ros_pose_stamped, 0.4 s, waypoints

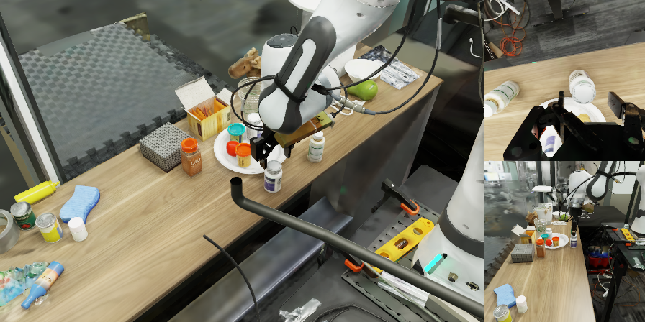R 457 65 105, 0 -1 -100, 18 98 -1, 63. Camera -88 680 912, 52 -48 -70, -68 -73 0
pose: {position: {x: 0.4570, y: 0.0647, z: 0.1054}, orientation: {x: 0.090, y: 0.996, z: -0.005, w: 0.001}}
gripper: {position: 0.0630}

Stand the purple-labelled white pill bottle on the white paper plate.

pose: {position: {x: 0.4595, y: 0.0652, z: 0.0778}, orientation: {x: 0.090, y: 0.996, z: -0.002, w: 0.000}}
gripper: {position: 0.0625}
